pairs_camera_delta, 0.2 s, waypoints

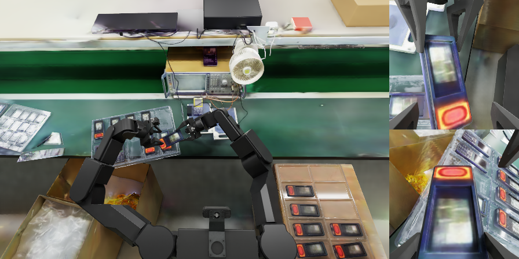R -72 28 1155, -85 42 32, -44 -90 1, 53. L -160 37 1099, 72 26 65, 21 81 -55, 64. Camera 1860, -3 -56 -83

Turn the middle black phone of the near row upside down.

R: position x=-5 y=+7 z=-15 rotation rx=+27.6 ry=-16.2 rz=-12.4 grip=-11 | L: position x=-8 y=-2 z=+1 rotation rx=-0.6 ry=-0.2 rz=-1.6 grip=+1
